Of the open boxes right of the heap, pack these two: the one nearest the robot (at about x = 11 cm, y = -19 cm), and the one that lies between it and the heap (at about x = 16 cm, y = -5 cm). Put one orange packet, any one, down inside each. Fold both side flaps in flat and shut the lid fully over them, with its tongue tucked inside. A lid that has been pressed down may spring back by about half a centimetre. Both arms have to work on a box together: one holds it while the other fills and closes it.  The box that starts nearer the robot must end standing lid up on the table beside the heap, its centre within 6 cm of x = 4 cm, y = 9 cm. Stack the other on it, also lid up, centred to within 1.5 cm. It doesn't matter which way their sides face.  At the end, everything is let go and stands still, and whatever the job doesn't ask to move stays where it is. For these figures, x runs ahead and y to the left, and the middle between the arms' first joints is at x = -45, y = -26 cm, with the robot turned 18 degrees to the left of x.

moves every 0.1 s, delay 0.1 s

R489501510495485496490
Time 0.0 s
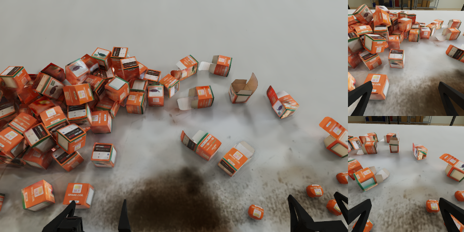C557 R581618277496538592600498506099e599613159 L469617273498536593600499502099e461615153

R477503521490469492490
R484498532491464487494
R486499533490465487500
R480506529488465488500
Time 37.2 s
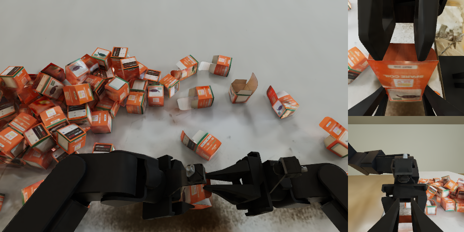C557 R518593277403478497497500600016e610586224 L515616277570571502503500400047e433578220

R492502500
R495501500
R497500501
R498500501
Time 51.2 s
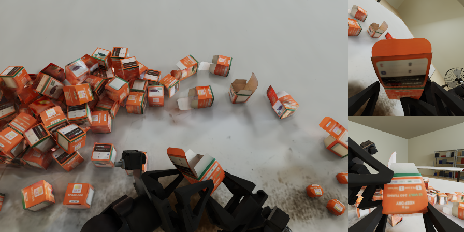C557 R520601282429474566568500573047e607606193 L517598281579518558551429452076e453610182

hold
hold
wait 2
L500500500500500500494
L500500500500500500494
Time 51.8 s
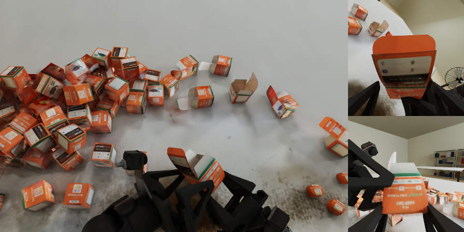C557 R520601282429474566568500573047e607606193 L517599281579518558551429452075e453610182

L500500500500500500488
L500500500500499500488
L500500500500500500488
L501499499500500499488
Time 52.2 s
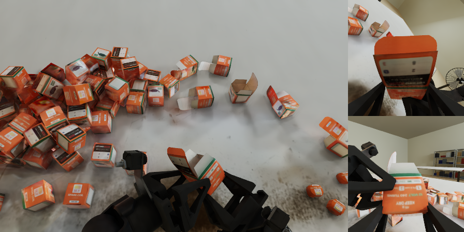C557 R520601282429474566568500573047e607606193 L517599281579518559552429452059e453610182

L500499500500500499488
L500500499500500500488
L500500500500500500488
L500500499500500500494
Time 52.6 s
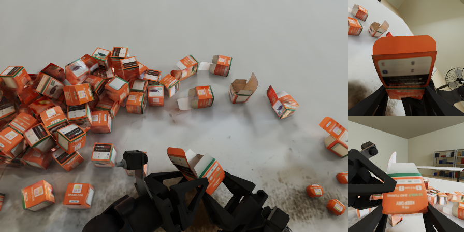C557 R520601282429474566568500573047e607606193 L517599281579518559552429452047e453610182

L500500499500500500494
L500500499500500500494
L500500500500500500504
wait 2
R499500500500500501514
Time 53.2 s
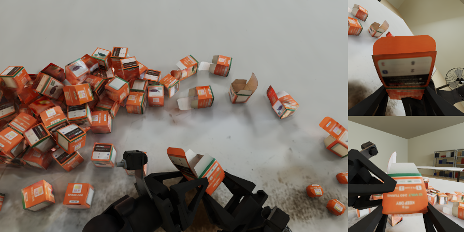C557 R520601282429474566568500573047e607606193 L517599281579518559552429452047e453610182

R500500500500500501514
R500501500500500500510
hold
hold
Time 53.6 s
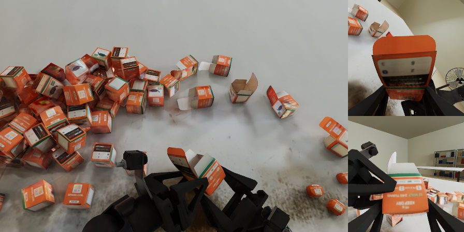C557 R520601282429474566568500573059e608606192 L517599281579518559552429452047e453610182

hold
R518507484499500499500
R536514467498500498500
R553522463492499491500 L499505498505508507500
R558521472487499485500 L499510497510517514500
R558509479489499484500 L491519503513522522500
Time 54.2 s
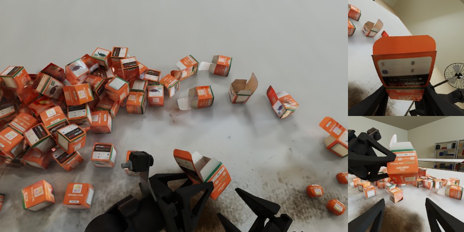C557 R535610271427488567568502574059e620603181 L520598279584517552549434443047e451609184

R556506478489498485500 L482524507515524527500
R555514475486498484500 L483527507515524528500
R555515476486498483500 L486526506514524527500
R555513477487498483500 L486526505514525527500
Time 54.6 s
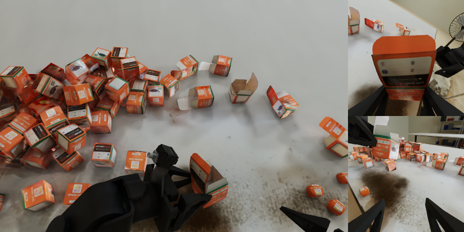C557 R558617264427518565567501575059e640590173 L520605277589538525538467414047e440598200

R556514477487498483500 L484524506515525526500
R556516476486498483500 L483522507514522525500
R556517476485498483500e527459490 L483521506513521524500
R554516478486499484500e522462492 L487512505507511514500
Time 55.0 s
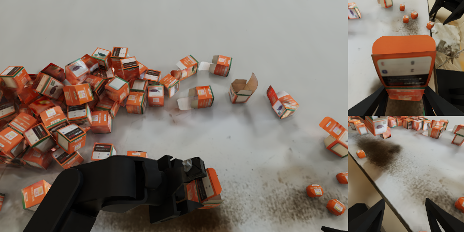C557 R581625255433549556564500576059e654574169 L518613276575566504508497400047e438587215

R554516481487500485500 L492503506501501504500
R542514486489500488500 L494502502
R532511491493501491500 L494503502
R514507495496500496500 L494503502
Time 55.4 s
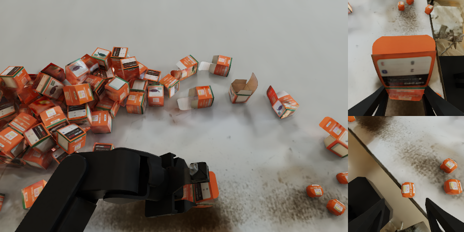C557 R599629249444568547563499577059e661561168 L516615277570571502502501400047e438583219

R506505496 L494503502
R505502500 L495502501
R504501500 L496501501
R504502500 L497500501
R504501500 L497501501
R504501500 L497501500
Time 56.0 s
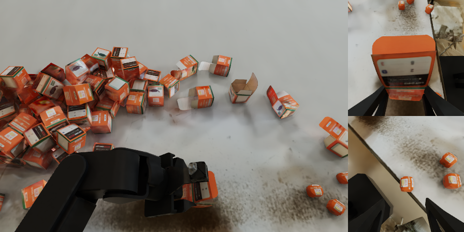C557 R600630248445570546563499577059e662560168 L516615278570571502502501400047e438583218

L497501501
L497500501
hold
hold
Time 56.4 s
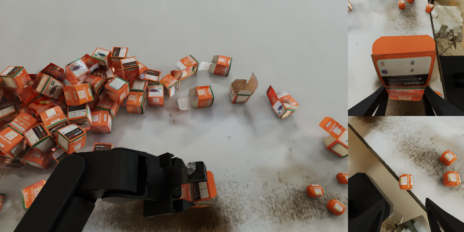C557 R601631248446571545564499577059e661560168 L515615278570571502503501400047e438583218

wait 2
R492511508501498500494
R485523516501496500494
R480524521501498502494
R481521517
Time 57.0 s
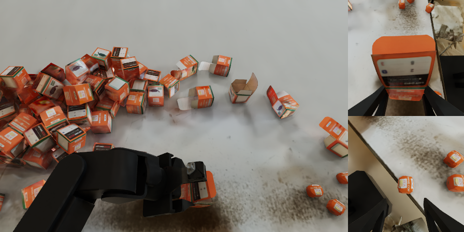C557 R598636250444571543561499580053e659565171 L515615278570571502503501400047e438583218

R490514511
R493508509
R495503506
R495501504
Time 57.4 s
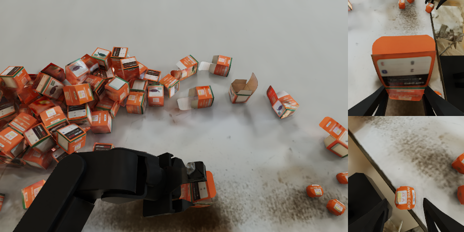C557 R595641254444571543561500579052e655571174 L515615278570571502503501400047e438583218

R497499504
R496499504
R496499504
R496499503
R497499502
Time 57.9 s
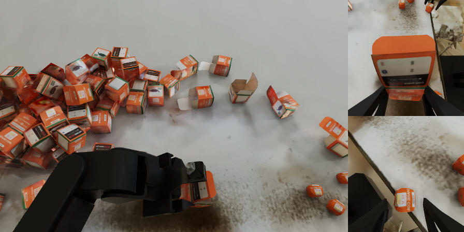C557 R594641254444570543561500579052e655572174 L515615278570571502503501400047e438583218

hold
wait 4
R500499500500499500495
R500500500500499500495
R500500500500500500491
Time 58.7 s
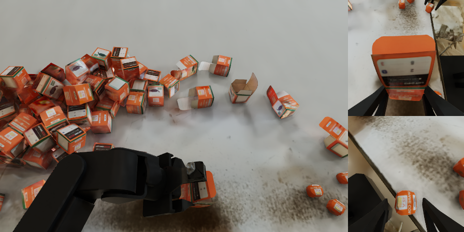C557 R593641254443570543560500580049e655572174 L515615278570571502503501400047e438583218

R501501499500500500491
R500501499500500500491
R501501499499500500491
R500501499499500500491
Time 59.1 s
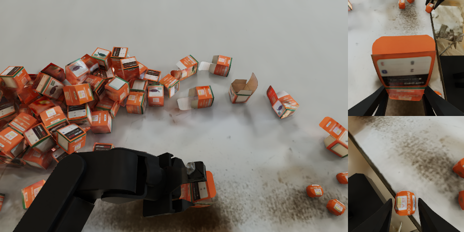C557 R593641255443570543560499580036e655572175 L515615278570571502503501400047e438583218

R501501499500500500491
R500500500500500500491
R500500500500500500491
R500500500500500500491
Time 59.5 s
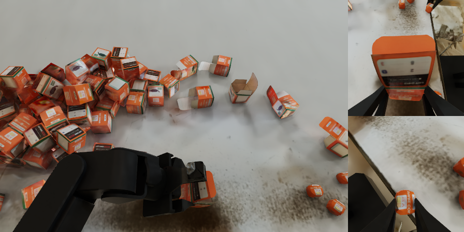C557 R594641254443570543560500580025e655572175 L515615278570571502503501400047e438583218

R500500500500500500491
R500500500500500500491
R500500500500500500491
R500500500500500500495
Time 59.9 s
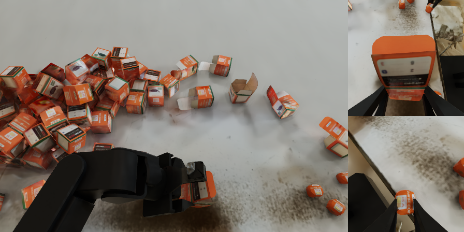C557 R594641254443570543560500580022e655572175 L515615278570571502503501400047e438583218

R500500500500500500495
R497482501500499501495
R493463503500498502505
R472463516505489507500
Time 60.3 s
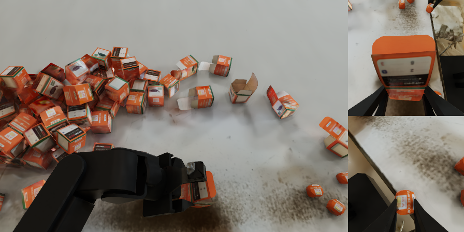C557 R593640254443571541560503580022e654573176 L515615278570571502503501400047e438583218

R453470530509482512500
R440484539509481516500
R439497534505480516500
R444500535504481515500
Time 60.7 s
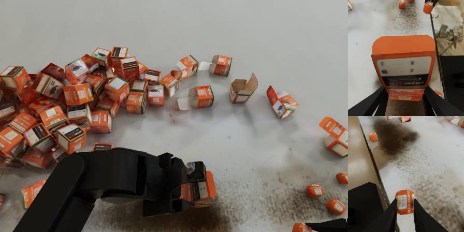C557 R573629261421555528536503593022e648577188 L515615278570571502503501400047e438583218

R447497540505483515500
R447497537504483515500
R447498535504483514500
R461499528502488510500
